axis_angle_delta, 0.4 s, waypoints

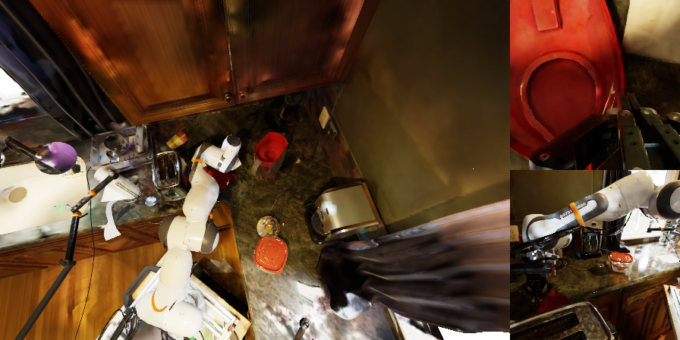R 667 309 34, -13 25 -96, 89 46 0, 2. Camera 291 -193 1324, 34 23 -91, 57 -82 0

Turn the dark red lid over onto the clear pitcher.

position: -2.9 -5.4 0.8; rotation: -0.02 0.01 -1.00 30.1; gripper: 0.0
